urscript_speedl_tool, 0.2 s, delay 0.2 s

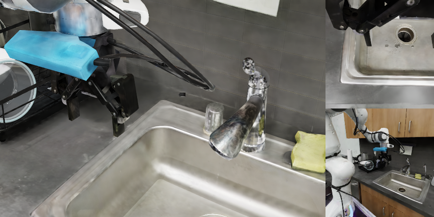R -106 461 642, 1 100 -6, 85 -4 -53, 88. Camera 698, 0 55 83, 100 0 0

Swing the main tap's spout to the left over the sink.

speedl(in_tool([0.114, 0.193, 0.010, -0.14, 0.53, -0.08]), a=5)
rq_move(0)
